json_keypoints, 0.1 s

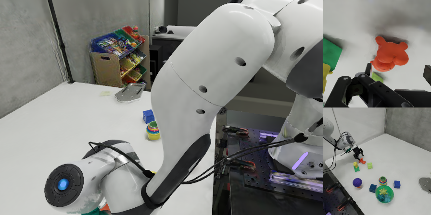R 595 264 60, 18 -43 -89, 93 37 1, 87. Camera 326 550 640, 21 -81 -54, -97 -26 0
{"arm": {"points": [573.5, 315.7, 166.1, 544.9, 244.7, 59.3, 644.5, 284.1, 60.1]}}

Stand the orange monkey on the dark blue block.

{"arm": {"points": [585.5, 285.1, 182.8, 539.1, 238.3, 68.9, 642.1, 270.0, 65.0]}}
